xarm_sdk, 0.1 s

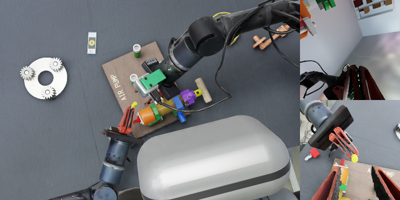R 323 46 213, -25 68 -69, 93 36 1, 33. L 302 92 161, 85 -52 11, 45 81 38, 3. Camera 166 75 1037, 17 -5 -98, -26 -96 0
right.set_servo_cartesian([323.2, 45.5, 213.4, 178.9, -46.7, 111.7])
right.set_gripper_position(311)
left.set_servo_cartesian([302.0, 92.1, 161.2, 73.9, 66.9, 43.6])
left.set_gripper_position(24)

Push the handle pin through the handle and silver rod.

right.set_servo_cartesian([319.4, 51.2, 207.5, 179.6, -46.9, 111.4])
right.set_gripper_position(276)
left.set_servo_cartesian([301.9, 92.1, 161.4, 73.9, 66.9, 43.6])
left.set_gripper_position(0)
